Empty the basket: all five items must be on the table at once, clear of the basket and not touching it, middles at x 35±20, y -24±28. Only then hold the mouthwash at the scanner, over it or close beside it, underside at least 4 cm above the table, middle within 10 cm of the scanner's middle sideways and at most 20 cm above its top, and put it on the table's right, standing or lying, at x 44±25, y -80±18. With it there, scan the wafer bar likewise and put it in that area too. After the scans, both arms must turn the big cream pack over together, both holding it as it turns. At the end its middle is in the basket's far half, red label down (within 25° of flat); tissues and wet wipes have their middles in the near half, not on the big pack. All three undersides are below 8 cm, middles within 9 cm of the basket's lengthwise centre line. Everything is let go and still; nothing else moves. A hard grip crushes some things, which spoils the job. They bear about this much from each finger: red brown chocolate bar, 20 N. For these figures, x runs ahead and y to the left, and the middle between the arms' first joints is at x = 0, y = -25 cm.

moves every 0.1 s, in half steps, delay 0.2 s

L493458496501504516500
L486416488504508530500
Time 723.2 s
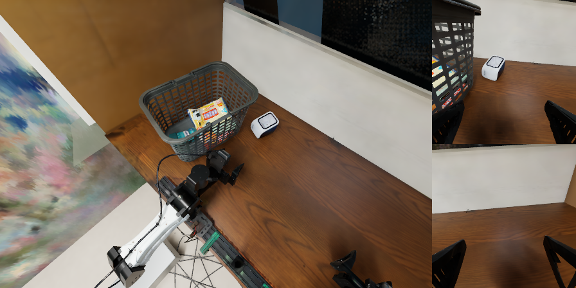C558 R612659241574507567567502426097 L518661330570514570571492430096

L480362491511510537500
L483330491521516536500
L479344504518516541500
L477358517516516546500
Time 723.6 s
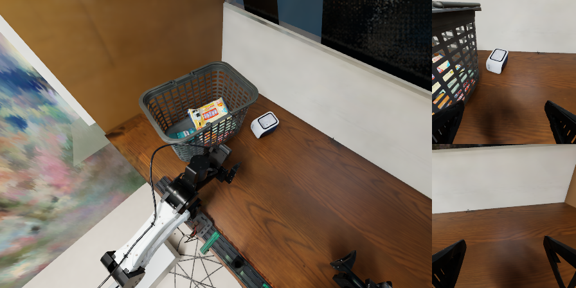C558 R612659241574507567567502426097 L513650329565533568572502430096

L470374541512514547500
L464384557509514547500
L462408564505514540500
L464424563505516534500
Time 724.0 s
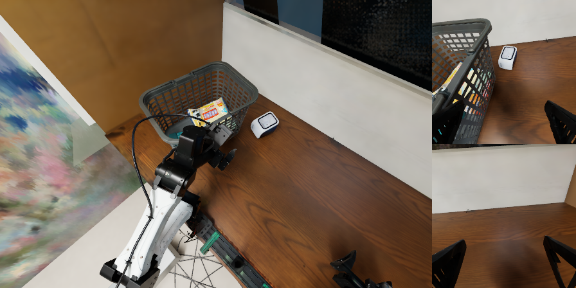C558 R612659241574507567567502426097 L505633335553552567570517431096

L462436559504516530500
L477446542510516521500
L474452545508514520500
L462462547501512521500
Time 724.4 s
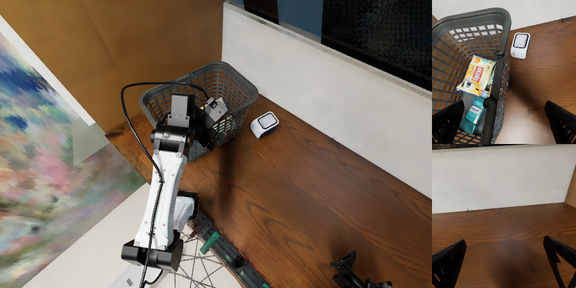C558 R612659241574507567567502426097 L498626346544565562565524428096

L449456560500510523500
L464466549503510517500
L464478549500512517500
L457484547495512518500
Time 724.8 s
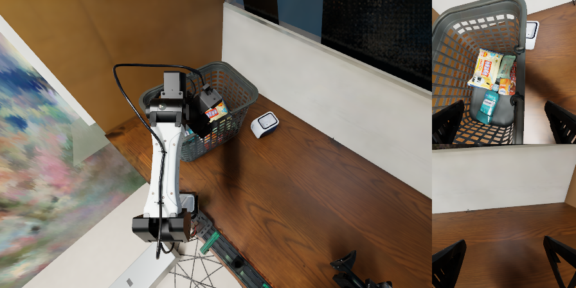C558 R612659241574507567567502426097 L490625354537575555561525425096

L445486561494512523500
L458492549498510518500
L458508543497512520500
L454520539493510521500
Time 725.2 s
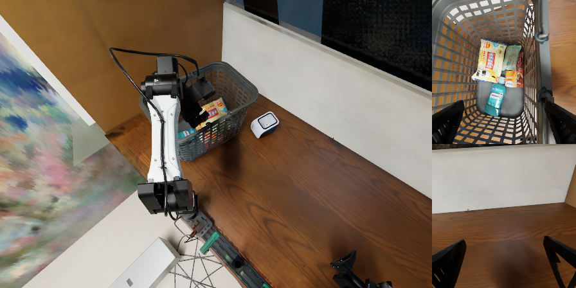C558 R612659241574507567567502426097 L483627362532583546557522421096

L445532547488510522500
L456526537493508518500
L460532530493510518500
L461538526491510520500
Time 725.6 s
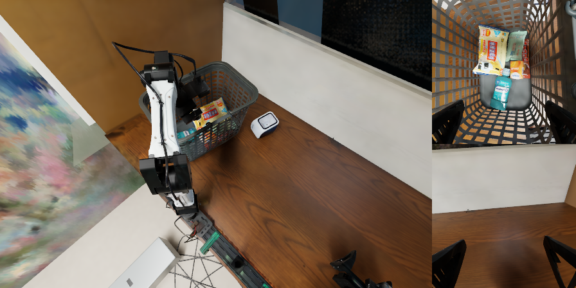C558 R612659241574507567567502426097 L477634367527589536552518417096

L456554529485510522500
L463542525488508517500
L466548519487508518500
L466554516486510520500
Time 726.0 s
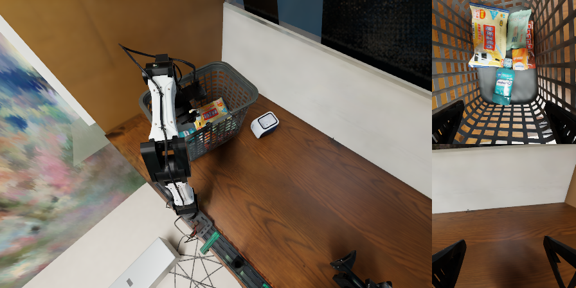C558 R612659241574507567567502426097 L472643370520594527547514413096

L466572516483510522500
L471562514486510517500
L477570505483508517500
L480572505486510517500
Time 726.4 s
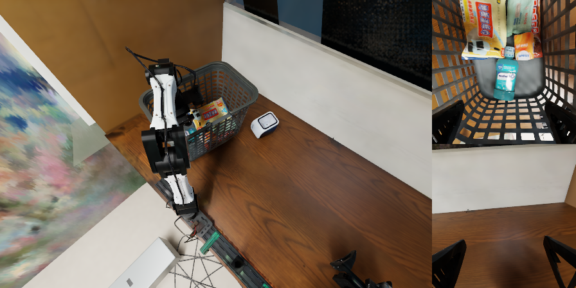C558 R612659241574507567567502426097 L467653372513598518543511410096

L482580504483510517500
L486572503483510514500
L493560504490508510500
L497548506496506507500
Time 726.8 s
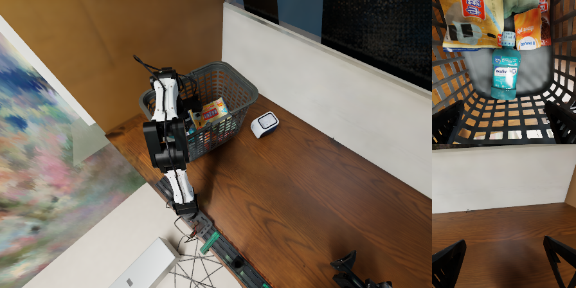C558 R612659241574507567567502426097 L464663372506599509540506409096

L500542503
L501536501
L504532501
L503528503
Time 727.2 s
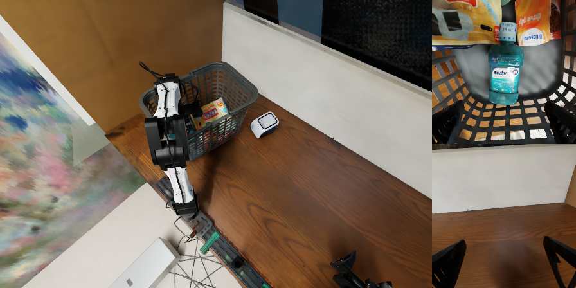C558 R612659241574507567567502426097 L463670372504600508539506408096

L504528504
L503528503
L503530503
L504524501
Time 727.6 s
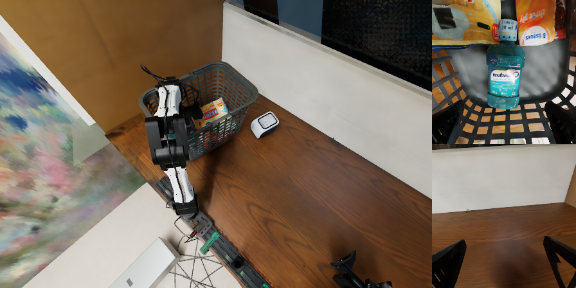C558 R612659241574507567567502426097 L463673372503600508539506408096

L504518501
L503512503
L504510504
L504510504
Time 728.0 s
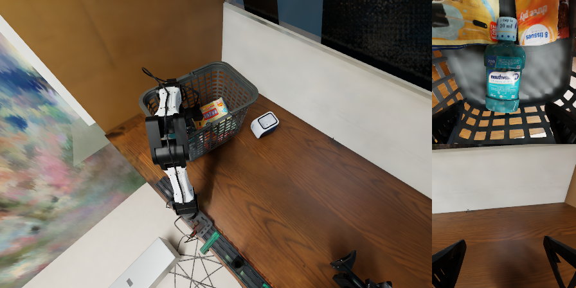C558 R612659241574507567567502426097 L463674372503600508539506408096

L503508503
L501504501
hold
hold
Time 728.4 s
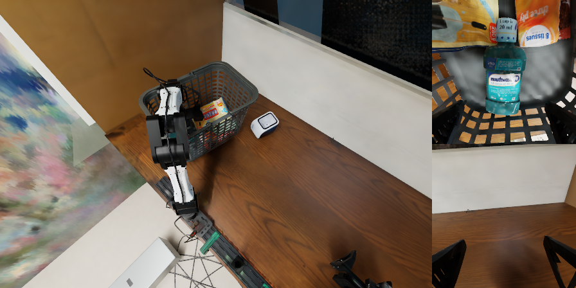C558 R612659241574507567567502426097 L464675373503600507538505408096

hold
L501530504
L503560506
L503564500
L503566494
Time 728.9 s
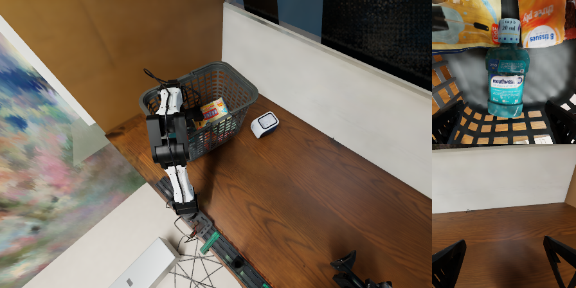C558 R612659241574507567567502426097 L464680374503599510537508407096

L503562500
L503556500
L503546497
L501528501
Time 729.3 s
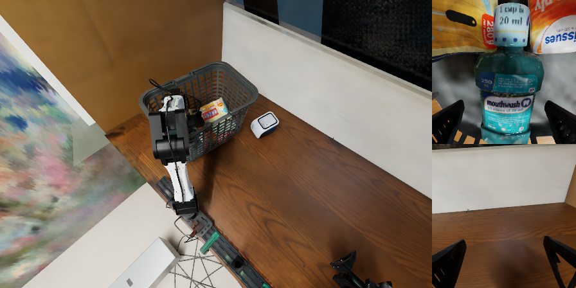C558 R612659241574507567567502426097 L464691374503600508536506407096

L500516503
L501506501499498499494
L500502500499498499494
L500500500501498499488
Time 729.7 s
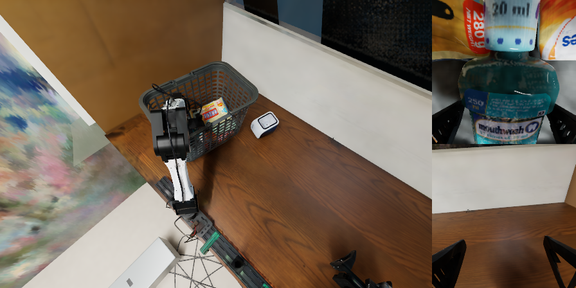C558 R612659241574507567567502426097 L465695375503600507536506407094

L500498500501498499488
L500498500501498499488
L500498500501498499488
L500498500501498499488
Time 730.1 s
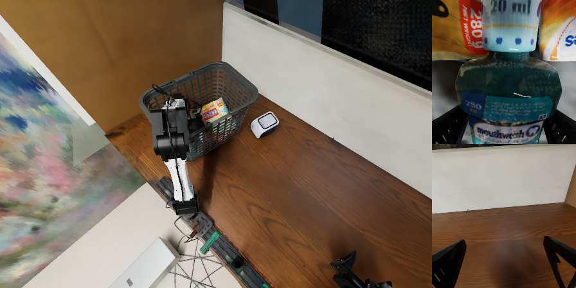C558 R612659241574507567567502426097 L465695375503600507536505407077

L500498500501500499488
L500496500501500499488
L500496500500500500494
L503496500500500500494
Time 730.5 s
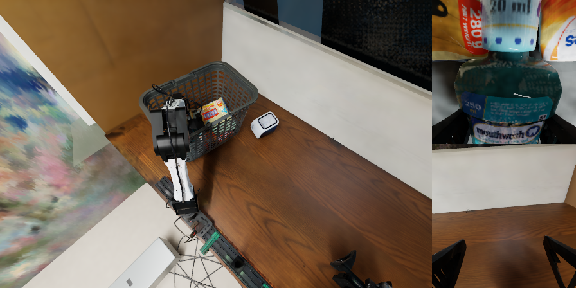C558 R612659241574507567567502426097 L465696375503600507536506407067

L503478509501500499494
L501460516501500499504
L504422521
L504386530506500500500
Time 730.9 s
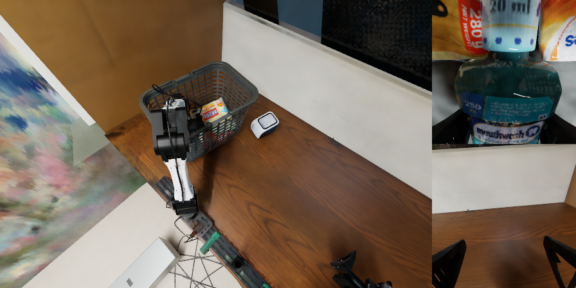C558 R612659241574507567567502426097 L465695374504600505536504407067

L501400538511498503500
L499428542518498505500
L499454531515498505500
L500460523514500503500
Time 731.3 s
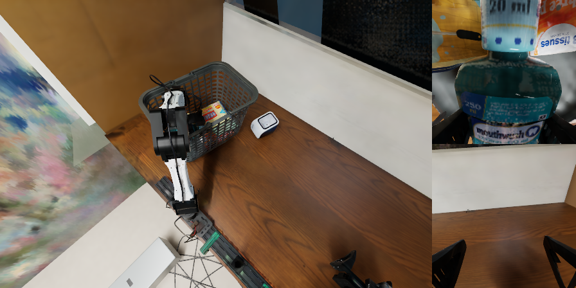C558 R612659241574507567567502426097 L465686375505600502536500407067

L497460523514500503500
L498460521511500503500
L498460521511500503500
L498468518511500503500
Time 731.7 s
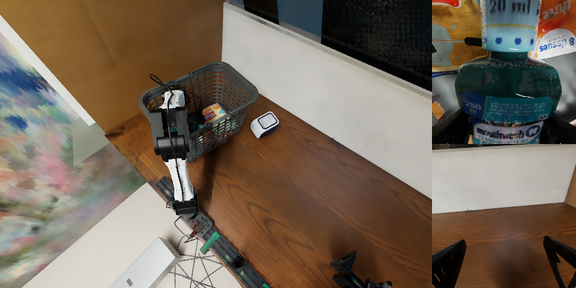C558 R612659241574507567567502426097 L466685375505600503536501407067

L497484508507498502500
L496496501
L497504497
L499504499
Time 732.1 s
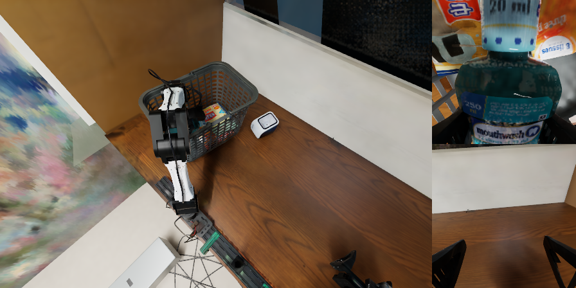C558 R612659241574507567567502426097 L466680377504600508536506407067

L499504499
hold
hold
L499504499
L499504499
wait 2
L514460500506502500500
L527414502514502500500
L539372509525500500500
L545344521537500501500
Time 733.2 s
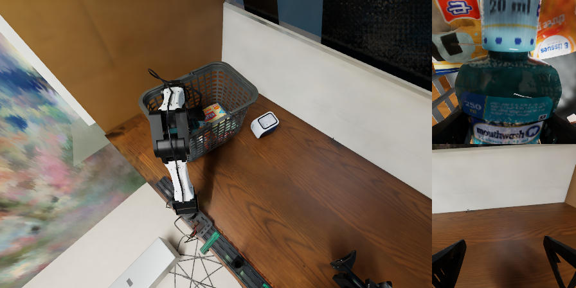C558 R612659241574507567567502426097 L467678376504600506537504407067

L549344514538500499500
L549356505535498499500
L554366495533498499500
L557368492533496499500
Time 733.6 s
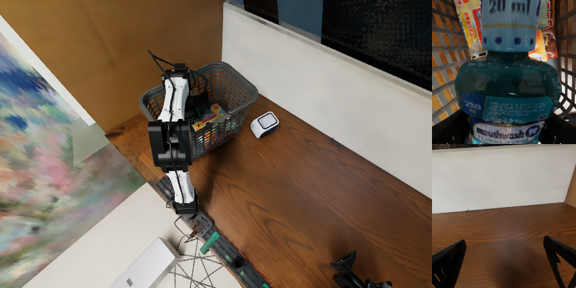C558 R612659241574507567567502426097 L475653377504597524535521409067

L564370483531498498500
L568372479533496496500
L576384466531498495500
L581394458530496493500
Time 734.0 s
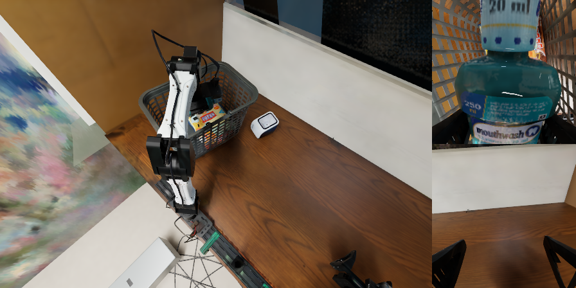C558 R612659241574507567567502426097 L486633374505592538534535412067

L576422455523496495500
L567442457519494493500
L559458460514492495500
L537470475510492496500
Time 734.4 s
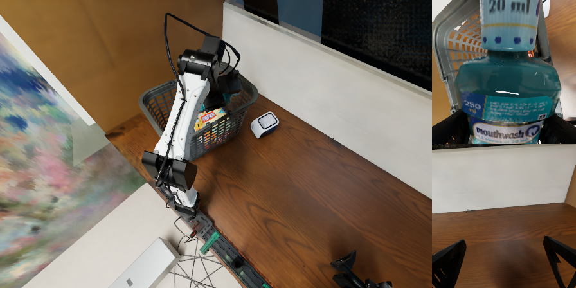C558 R612659241574507567567502426097 L502619364510586549531544416067

L539478474509492494500
L546484467509492494500
L559488457507494493500
L540492467504494496500
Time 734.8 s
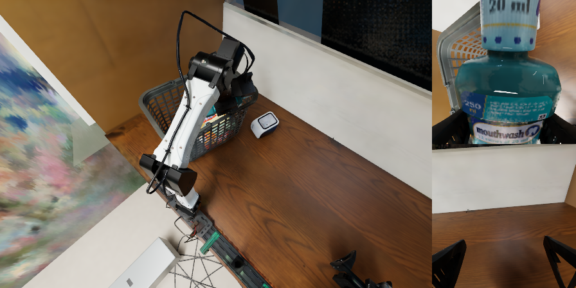C558 R612659241574507567567502426097 L510617359512585551532545417067

L536506468501492496500
L543518467500490497500
L554524456499492499500
L540524470499492499500
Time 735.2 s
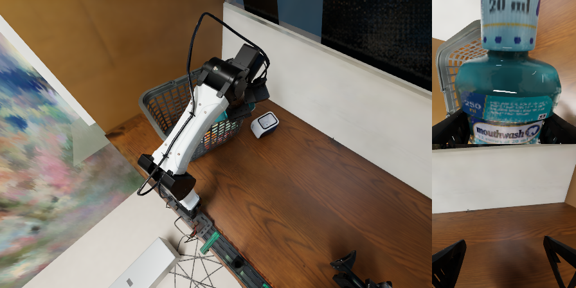C558 R612659241574507567567502426097 L519616351516584552533545417067

L537530472497488500500
L539538468496488501500
L549544458494490500500
L536538471496490501500
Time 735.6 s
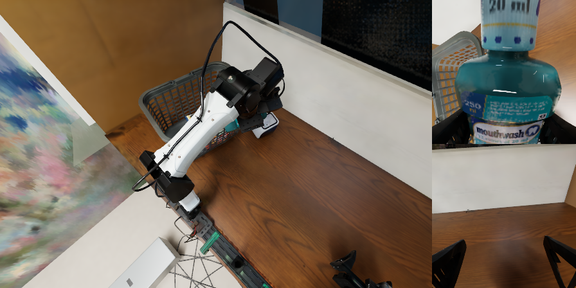C558 R612659241574507567567502426097 L528618343518585550533542416067

L536540474496486501500
L540546470494486503500
L550558460490486504500
L540552475491488506500
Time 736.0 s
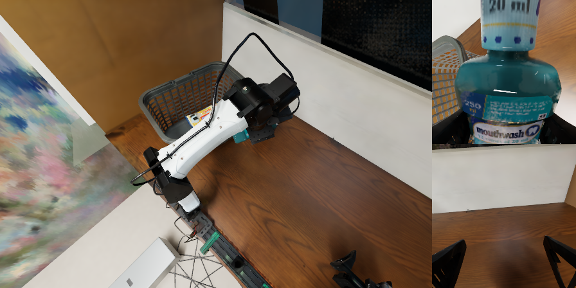C558 R612659241574507567567502426097 L534622335519586547536539415067

L540558475491486508500
L542562468491486508500
L549570456490488510500
L537560470493488510500
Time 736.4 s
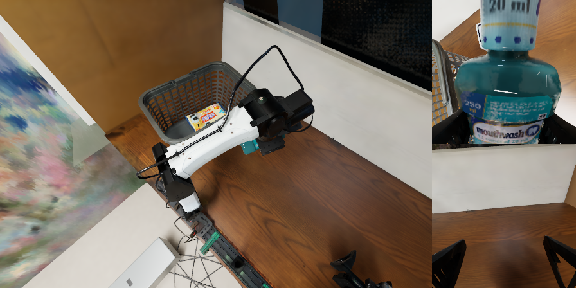C558 R612659241574507567567502426097 L542627328518589543538533414067

L536560471491486508500
L539562465491486508500
L546572453490486510500
L536564465490488510500
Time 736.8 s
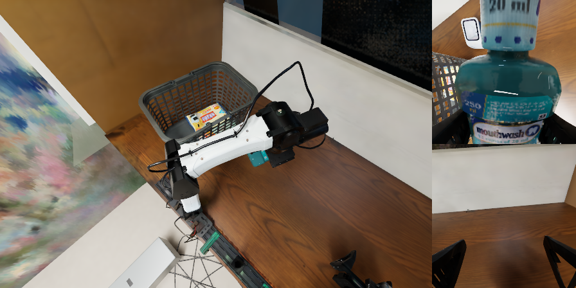C558 R612659241574507567567502426097 L549634320516591538541529414067

L535566464490486510500
L537566458489486508500
L548574446489488508500
L537566458489490508500
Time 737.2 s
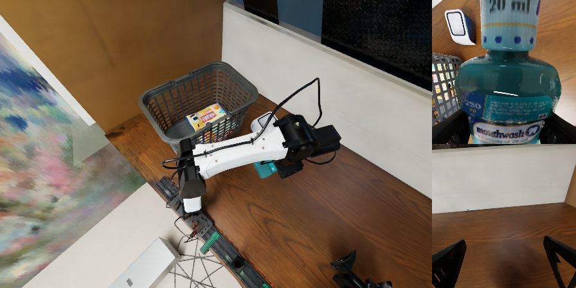C558 R612659241574507567567502426097 L553640314512593534544525414067

L535566458489488508500
L535568455489488508500
L543578444487488510500
L535568455489490508500
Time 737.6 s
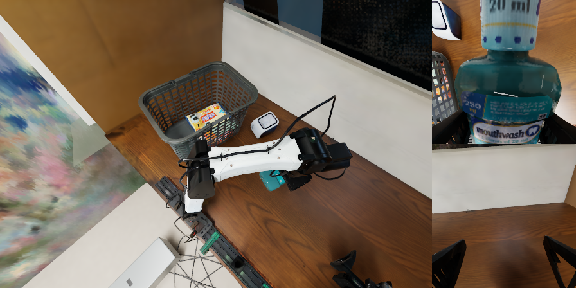C558 R612659241574507567567502426097 L559647306510595529548521415067

L533566457489490508500
L535564455490488507500
L541574444489488508500
L536562454490490507500
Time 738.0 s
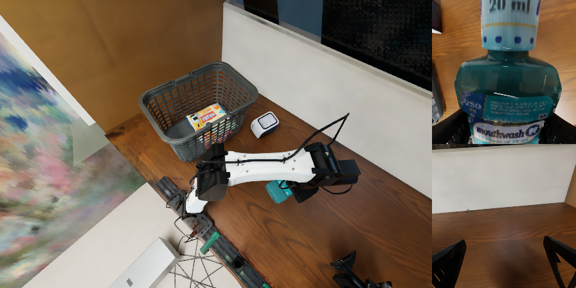C558 R612659241574507567567502426097 L564655299506597524551517416067

L536560457490492504500
L540558455490490501500
L546566447490490501500
L533558454491492503500
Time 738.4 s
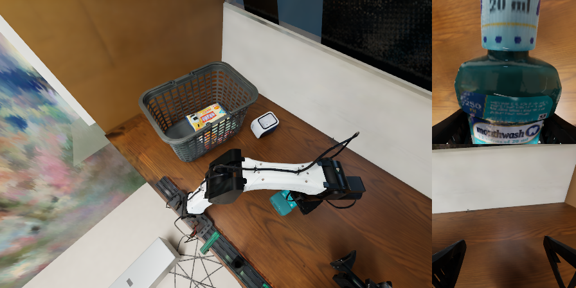C558 R612659241574507567567502426097 L570664292503598519554514417067

L530562457491494503500
L532566458491494503500
L535582452491494506500
L522574459491494508500
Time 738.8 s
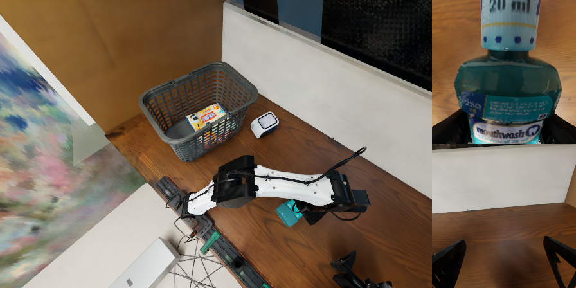C558 R612659241574507567567502426097 L575671285504599515556510418067

L520574461493496507500
L522576465494496503500
L522586465494496503500
L505574473496496510500
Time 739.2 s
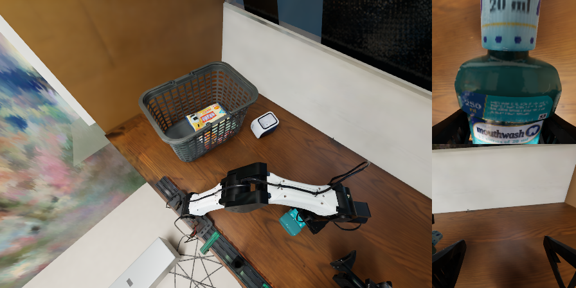C558 R612659241574507567567502426097 L580681279504599511558507419067

L489578486497498514500
L486578494500498511500
L486578497500500511500
L479578498500500514500
